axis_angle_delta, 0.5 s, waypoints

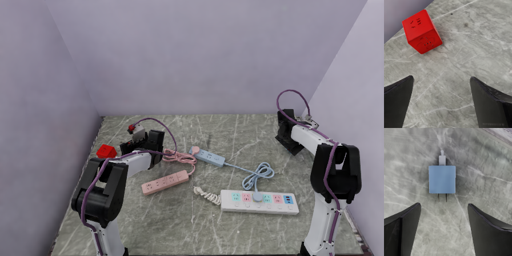R 480 -405 57, 32 -61 -72, -88 -47 1, 67. L 435 336 85, 54 76 -36, 74 -63 -24, 80. Camera -74 60 823, 66 0 -75, 0 -100 0

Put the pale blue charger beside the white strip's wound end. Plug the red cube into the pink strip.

right position: 0.0 0.0 0.0; rotation: 0.37 0.26 0.89 0.8; gripper: 6.8
left position: 0.4 5.4 -0.5; rotation: 0.16 -0.62 0.77 22.7; gripper: 8.3
